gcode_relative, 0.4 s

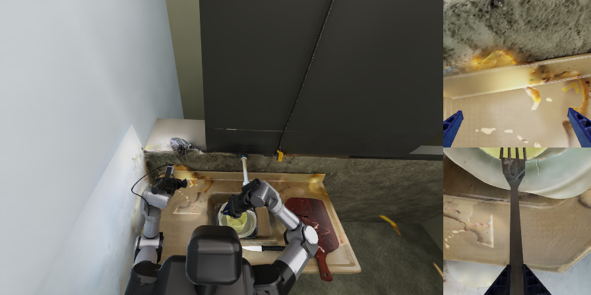R 349 -73 180, 3 50 -87, -99 -12 -10, 13. L 537 221 225, 81 -11 -57, -14 -99 -2, 103. Camera -48 -28 1138, 68 -2 -73, 1 -100 3

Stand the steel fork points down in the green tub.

T1 G91 G1 X1.7 Y-1.9 Z-10.2 A2.1 B0.1 C0.1 S0.0
